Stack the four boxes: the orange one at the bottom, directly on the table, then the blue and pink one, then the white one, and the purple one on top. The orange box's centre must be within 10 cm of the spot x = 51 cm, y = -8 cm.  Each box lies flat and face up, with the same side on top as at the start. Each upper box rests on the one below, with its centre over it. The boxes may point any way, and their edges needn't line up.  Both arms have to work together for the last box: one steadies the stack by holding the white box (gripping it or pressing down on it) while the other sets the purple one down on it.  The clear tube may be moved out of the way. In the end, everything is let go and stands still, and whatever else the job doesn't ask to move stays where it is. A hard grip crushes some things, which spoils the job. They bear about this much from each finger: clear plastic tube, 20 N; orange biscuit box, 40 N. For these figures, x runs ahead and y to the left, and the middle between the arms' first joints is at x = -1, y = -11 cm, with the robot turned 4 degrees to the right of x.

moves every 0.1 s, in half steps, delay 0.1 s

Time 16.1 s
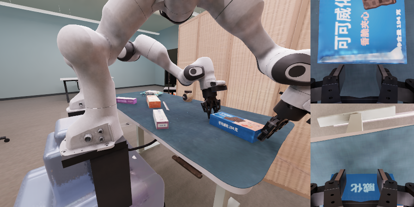C516 R609568362482594529412498452042e519446362 L582568413515594471411500454042e459477451

R470464544503506497500 L513464469
R447430562504506500500 L495430482
R427402579506506502500 L478400495
R398396611505506504500 L448390525494504499500
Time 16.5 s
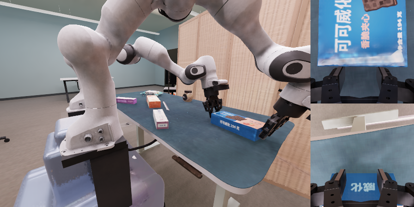C516 R610565362486595528412501453042e517443363 L583566414515595472411500453042e459478452

R374404635507506505500 L422388549494504499500
R350432655506506507500 L398408569492506499500
R334456663507504509500 L380428577492504499500
R326476665507504509500 L369446576490504498500
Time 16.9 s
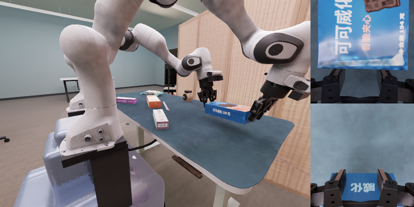C516 R602551375488595528411502454042e508431368 L577555426514596474411501454042e456459455

R325486662508506508500 L367456571488504497500
R327488658508506508500 L369460567487504494500
R328488657506508507500 L371460566487504494500
R331484654507508505500 L376458564488504493500
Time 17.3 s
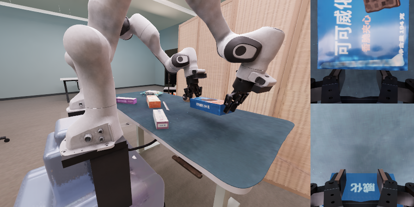C516 R586550394487595528411501454042e497422373 L561553446512596475411499455042e448441462

R334484653507508505500 L379456563488504493500
R335482649507506505500 L382456562488504493500
R336484647505506504500 L385456559488504493500
R340484644505508504500 L388458558488506493500
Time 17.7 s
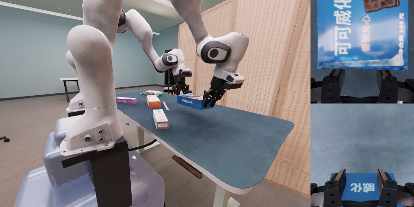C516 R570549412486595529411501455042e488416377 L544552464512596474410499456042e439429470

R340484642505508504500 L390458557488506493500
R343484641503508503500 L394460554488506493500
R346484640503506503500 L395462553491506492500
R347484639503506503500 L396462553491506492500
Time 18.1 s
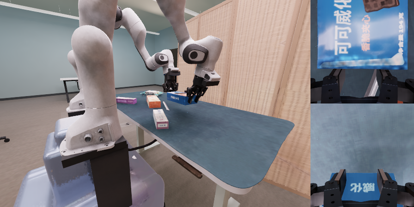C516 R553548431486595530410501456042e480412380 L528551483511596473410499456042e430421476

R347484637503508503500 L397464551491506492500
R349486637503508503500 L400464550490506493500
R350486636503508503500 L400464550490506493500
R351486634503508503500 L402464549490506493500
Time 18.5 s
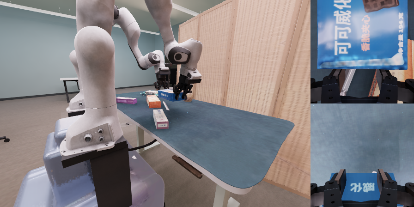C516 R537547449487594530410501457042e474410384 L513550501512596474410500457042e422416481

R353486635503506503500 L401466547487506494500
R354486631501506503500 L403466548487506494500
R357486630501508503500 L405466548486508496500
R372494610501508503500 L414474543488508497500
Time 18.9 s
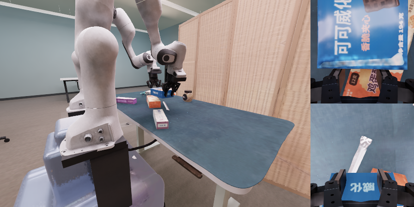C516 R521546467487594530409501458042e469410387 L497549519513596474410501457042e415413485

R389502591501506503500 L422480540488508497500
R420510559 L446490514488506497500
R450518535 L466496494488506497500
R472516519 L483494473490506498500
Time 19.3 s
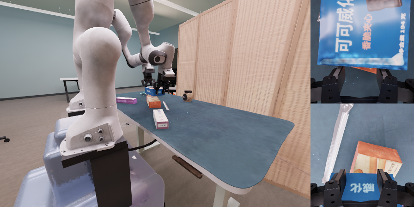C516 R507546478486594530409500458042e467410391 L485548532513595473409501458042e411412489

R486510513502506501500 L492494464490506498500
R488504512503506499500 L494492463490506498500
R490500513503506499500 L494492463490506498500
R490498513503506499500 L494492463490504498500
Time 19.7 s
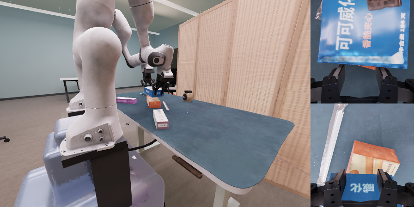C516 R506548478485594530409499458042e467411392 L485548533513595473409500458042e410412489

R490498513503506499500 L496492463490504498500
R488498512503506499500 L497492466493504497500
R486500512 L499490471493502497500
R486498512 L501490472493502497500
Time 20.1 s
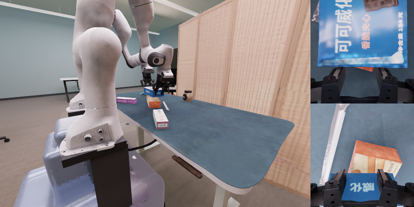C516 R507548479486594530409500459042e467411392 L484549532512595471408500460042e410412489

R484498511 L501490472493500497500
R484498511 L501490472493500497500
R484498511 L501490472493500497500
R484498511 L501490472493500497500
R484498511 L501490472493500497500
R484498511 L501490472493500497500
R484498511 L501490472493500497500
R484498511 L501490472493500497500
R483504510 L501496472493502497500
R481510509 L501504472493502497500
R479526508502504501500 L502518470493504497500
R479538508502506501500 L504534471493504497500
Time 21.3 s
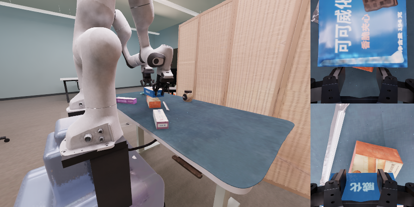C516 R507548479487594530408500460042e468411392 L484549532512595471408500460042e410412489

R481542509 L506542472494504498500
R484538511 L507544475
R491524505 L505534483
R499510497 L501522492
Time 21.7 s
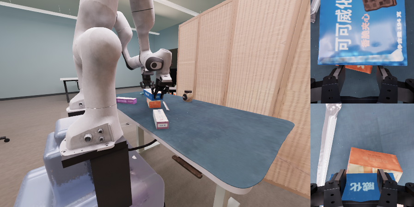C516 R505555478487594530407499463042e471413395 L483553531512595470408499462042e413413490

R508496477 L494508513
R516492457 L487502531
R521480441503494499500 L479490539
R522468429501490498500 L474480545
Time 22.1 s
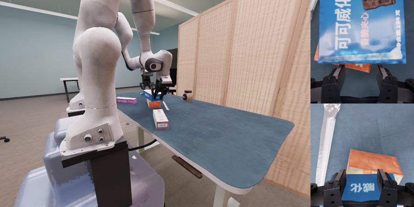C516 R505556477486594531407499462042e472414396 L482555531512595470408499462042e414414491

R512456422499464502500 L453470534505488504500
R500446419498440506500 L430460520510478511500
R494456417495416507500 L397468501519462521500
R498468414495400507500 L373480487528448527500
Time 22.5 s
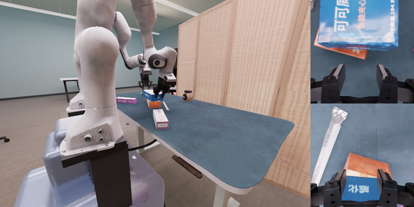C516 R506551471479593529417498445042e470411391 L477552536511595471410497456042e410412491

R501482418497392507540 L360496477532438531540
R503492423496388509540 L357508469534434532540
R504500425496386509540 L359514469537432531540
R504506430495386511532 L362516471537432529531
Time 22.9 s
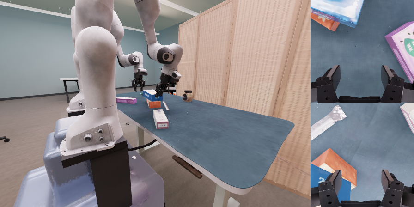C516 R505547461465593512458495409058e470410387 L458552534498599488428490432058e399407485

R505512433495386511523 L372516473536436527522
R507514433494384513515 L380516476534438523513
R509514434494384513507 L399512482529448519505
R508514436494384513500 L415510485524456515500
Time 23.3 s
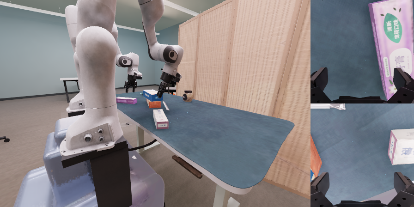C516 R504548453462591488516494402085e473412389 L440555530482598502454493412085e391405482

R506512435493384512500 L441506490518468510500
R506510435493384512500 L461502494511478505500
R506508435493384512500 L477498499507488503500
R507506433493384512500 L484496502504494502500
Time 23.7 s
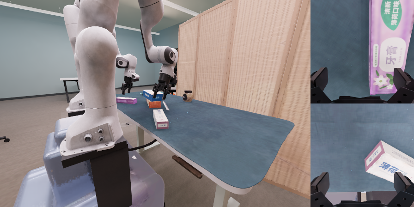C516 R504550447472590466569494428085e474413392 L432557528476597506468498405085e389405481

R508506427491386511500 L487494501
R504508419492386509500 L487496501
R503512412492400508500 L488496502
R503514408496412505500 L488496502
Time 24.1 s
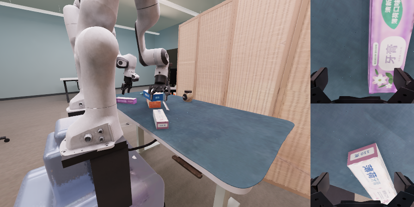C516 R504552441491587452598498478085e473413393 L431556528475597507469499405085e388405481

R505514417497440503500 L493496501
R505514428497464501500 L496498500
R508506447498480499500
R510500461499488497500
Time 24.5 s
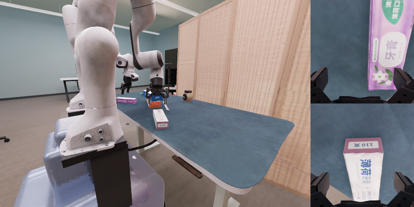C516 R503556434502587450600501507085e470412392 L430556528475597507470499405085e387405480

R512496466499492497500
R513494469499494497500
R513494469
R513494469
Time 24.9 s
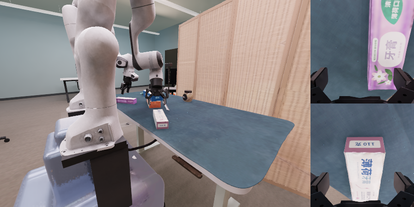C516 R502556433503587450600502510085e470411392 L430556528475597507470500405085e387404480

R512494472
R509496480
R505498489
R502500496
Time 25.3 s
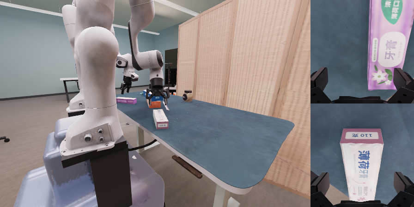C516 R504555429505586450599501512085e468410390 L430556528475597507470500405085e387404480

hold
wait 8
R502512505
R504524506
R506552507
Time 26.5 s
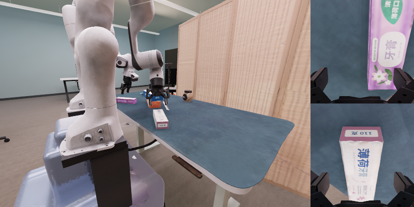C516 R504555429506587450599500512085e468410390 L430556528475597507470499405085e387404480

R508576508
R505588509
R502590510498506499500
R502572512498506499500
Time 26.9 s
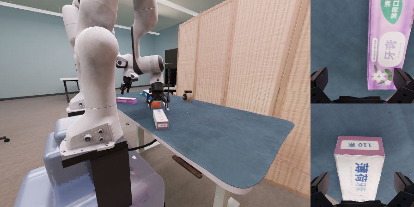C516 R505564429506587451599501514085e474414393 L430556528475597507470499405085e387405480

R502550512499506497500
R503528512500506496460
R503512512500506496460
R504502511500504496460
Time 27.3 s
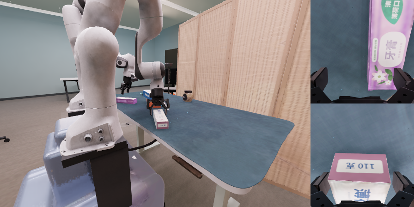C516 R504571429505587451599502513077e480418397 L430556528475597507470499405085e387405480

R504500511500504496460
R501486507498506495460
R495474502497506497460
R499430508497520497460
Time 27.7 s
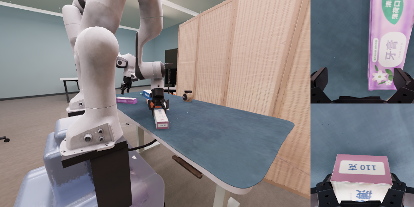C516 R505571430505587451599501513057e480418397 L430556528475597507470499405085e387405480

R503388512497534497460
R517354531497560497490
R530336548498578499490
R534354563500594500490
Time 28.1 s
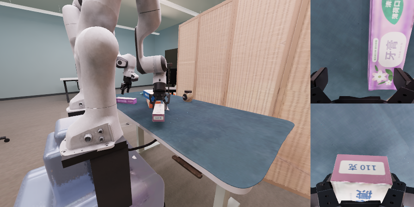C516 R506562432499587450600500498057e476415394 L430556528475597507470499405085e387405480

R534382572499604502490
R528420577498610504490
R520448580498612506490
R513470582497614507490
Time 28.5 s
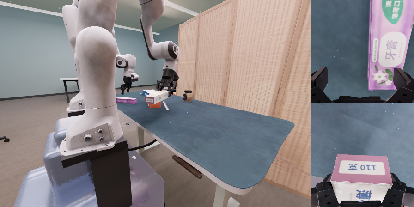C516 R513542443475588460583499445057e474412390 L430556528475597507470499405085e387405480

R507480584496614509490
R499484582497614512490
R493482582498614510490
R487482581499614508490
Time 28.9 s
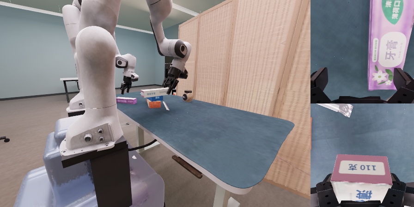C516 R516540454456588481539500408057e479415391 L430556528475597507470499405085e387405480

R482480582499614506490
R470482579500614504490
R459480569500614504490
R445476566499612502490 L501500498
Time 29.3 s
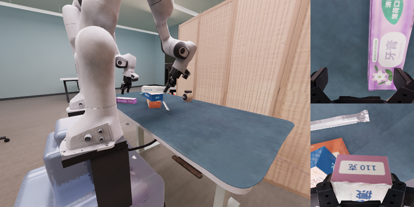C516 R516539467451587509482501402057e479414390 L430556528475597507470499405085e387405480

R435472565499612502490 L502500496
R423468571499612502490 L517500477
R418468574497610501490 L532500457
R426476570497594501490 L549500432
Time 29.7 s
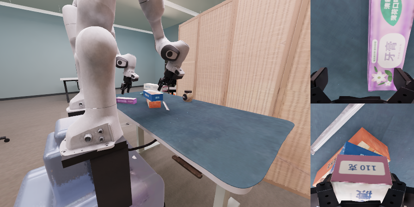C516 R509538479464586535432501427057e471411389 L431556527475597508469500405085e387405480

R436484568499576502490 L560500412
R455492548501550503490 L549500423
R476500531501530503490 L532500442
R490500513501518503490 L512500468498494504500
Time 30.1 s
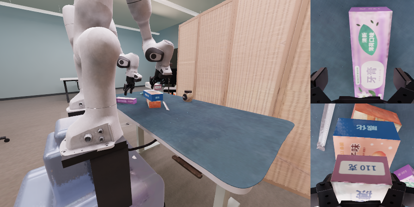C516 R500537489479587544411501455057e464409390 L440556517477597509468501405085e389405478

R497500507501512503490 L499498487498494504500
R495498507501508503490 L494498493498494504500
R493496506503506503490 L495498496498494504500
R492494508503506503490 L495498496498496504500
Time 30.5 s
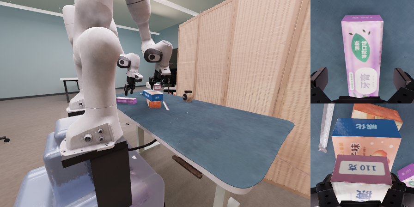C516 R501538490481587545409501458057e464410390 L441556515477597509468501405085e390405478

R492494508503504503490 L495498496
R491494505 L495498496
R493494506 L499498497
R496494505
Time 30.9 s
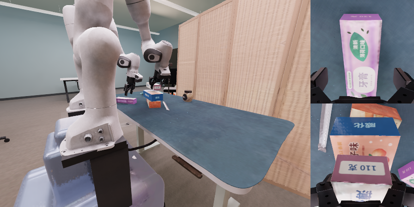C516 R500538490480587546408500460057e464410390 L441556514476597508469500405085e390405478

R498496504
R499496502
R500496500
R500496500
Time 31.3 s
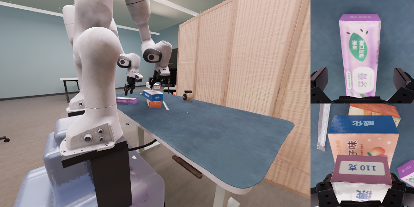C516 R500538491480587546408500460057e464410390 L441556514475597508469500405085e390405478

R500496500
hold
hold
hold
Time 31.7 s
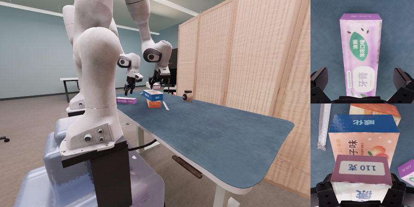C516 R500537491480586546408500461057e464409390 L441556514475597508470500405085e390405478

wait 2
R501508498 L501510503
R500514500 L503520503
R500530500 L507550505
R500548500498496499490 L511576509
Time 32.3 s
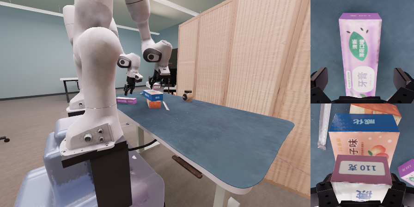C516 R500537491480586547408500460057e464410390 L440557514475597507470499405085e392405479

R500556500 L509590508
R501558503 L508594508
R501546503 L508574508
R502532505 L508554508
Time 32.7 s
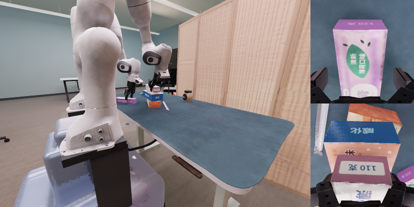C516 R499543490480587546409500459057e466411392 L441567514475596507470499405085e402408484

R502518505 L509530510503500499460
R502510505 L508514512503500497460
R502508505 L506504511504500495460
R502508505 L505502509502500494460
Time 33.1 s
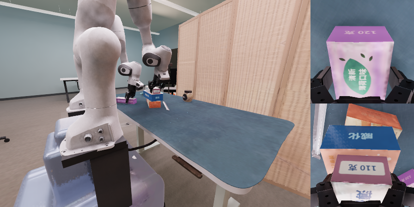C516 R499545489480587545409500459057e468412394 L441572514473596507470498405067e408411487

R503508503 L501484507502500494460
R503508503 L498466504502500496460
R503508503 L497418503502494496460
R503508503 L493372501502490496460
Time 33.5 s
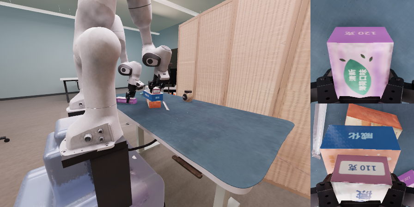C516 R499545489480587546409501459057e468412394 L441570514474596507471499404053e406410486

R503506503 L503330499502484496490
R503506503 L511306496502480494490
R503504503 L538306492501468492490
R503504503 L566318489501460492490
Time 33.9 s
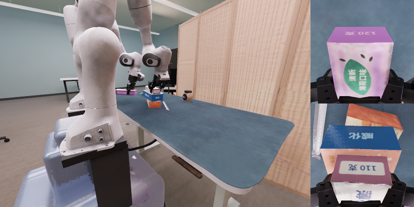C516 R499545490480587545409501459057e468412394 L443550516472596505482499402053e389405477

L604352486501448494490
L633384485501438498490
L658426483500432500490
L676458487498426504490
